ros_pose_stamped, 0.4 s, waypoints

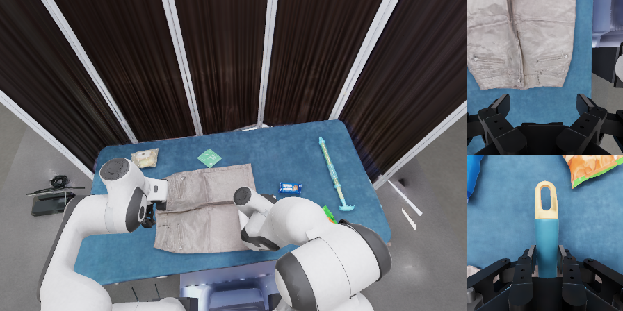R 361 -167 58, 2 -33 -94, -100 -7 1, 27. L 338 252 313, 1 1 -100, -100 -2 -1, 85. Camera 45 -36 1181, 50 0 -87, -4 -100 -2
right_pose: {position: {x: 0.3609, y: -0.1671, z: 0.0576}, orientation: {x: 0.723, y: -0.670, z: 0.122, w: 0.118}}
right_gripper: {position: 0.0269}
left_pose: {position: {x: 0.3378, y: 0.2525, z: 0.3128}, orientation: {x: -0.713, y: 0.701, z: -0.002, w: 0.006}}
left_gripper: {position: 0.0850}

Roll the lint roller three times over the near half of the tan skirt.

right_pose: {position: {x: 0.3649, y: -0.2216, z: 0.0565}, orientation: {x: 0.721, y: -0.669, z: 0.131, w: 0.124}}
right_gripper: {position: 0.0000}
